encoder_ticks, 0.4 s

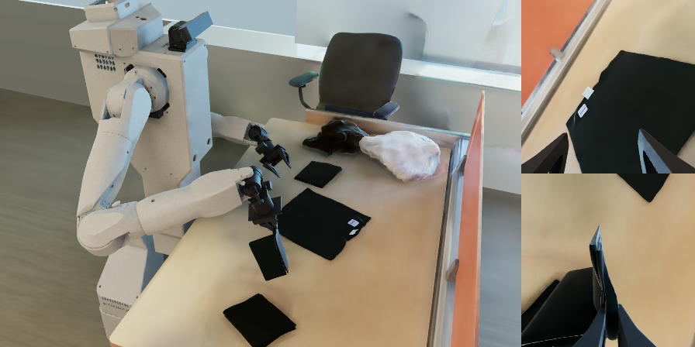R joints -16 -60 18 118 19 -16 81, 502 -285 259, 26 28 -93, 91 24 33, 9. L joints -34 19 4 -126 -26 -10 36, 398 163 156, 72 -64 -28, -63 -41 -66, 55. Camera 862 -1466 1298, -27 78 -56, 95 32 0
1866,1371,2255,3392,2263,1862,2972,9,1666,2259,2099,616,1747,1929,2460,55

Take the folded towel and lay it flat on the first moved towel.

1810,1411,2324,3418,2274,1896,2967,0,1709,2203,2030,645,1791,1947,2459,64
